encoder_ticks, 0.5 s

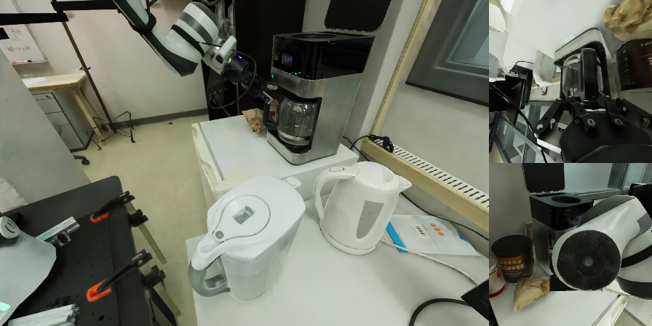R joints 27 32 -3 -102 -72 124 123, 704 135 185, 54 -62 -56, 74 67 -2, 51. Camera 294 -375 414, 41 68 -61, 85 -53 -2
2352,2417,2016,890,1230,3462,3452,51

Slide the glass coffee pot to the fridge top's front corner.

2331,2455,2009,925,1224,3500,3449,51
